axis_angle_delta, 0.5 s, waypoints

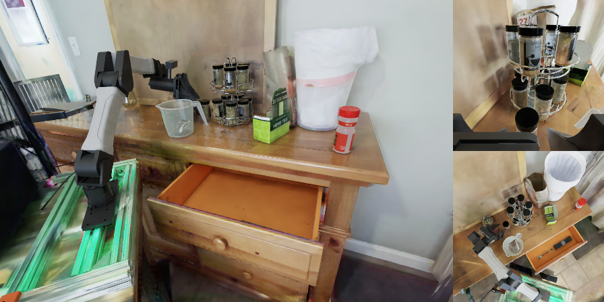R 370 374 100, 90 -37 -20, -38 -92 1, 60. Camera 207 -587 340, 25 85 -47, 95 -32 -7

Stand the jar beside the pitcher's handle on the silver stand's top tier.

position: 3.7 -1.3 -1.9; rotation: 0.75 0.66 -0.05 0.6; gripper: 6.0
